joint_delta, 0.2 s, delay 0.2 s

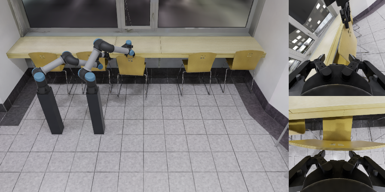R joints -227 -48 76 -131 -78 -41, 672 -739 90, 30 -2 -95, -6 -100 0, 85. L joints -238 -16 43 -185 -84 42, 681 -479 108, 58 -72 -38, -72 -24 -65, 85. Camera -2283 -935 1819, 77 0 -64, 0 -100 0

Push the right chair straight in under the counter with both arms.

R512546415538500501500 L506462557480494503500
